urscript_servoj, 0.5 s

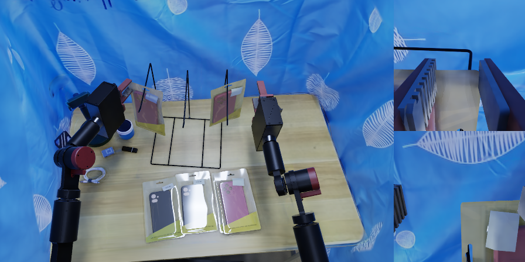R joints 116 -95 -102 -80 -21 19 112, 622 -178 295, 99 11 -3, -3 1 -100, 70. L joints -98 -111 96 -102 -13 37 -60, 640 217 286, 92 -36 -16, 17 -1 99, 26. Camera 62 -16 1005, 51 2 -86, 4 -100 0
servoj([2.0224, -1.6581, -1.7834, -1.3955, -0.3733, 0.3384, 1.9624]) # right
rq_move(0) # right
servoj([-1.7090, -1.9435, 1.6788, -1.7871, -0.2344, 0.6438, -1.0523]) # left
rq_move(162) # left

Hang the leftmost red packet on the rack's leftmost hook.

rq_move(3) # right
servoj([-1.7457, -1.9490, 1.6728, -1.6440, -0.2521, 0.4418, -1.0052]) # left
rq_move(255) # left
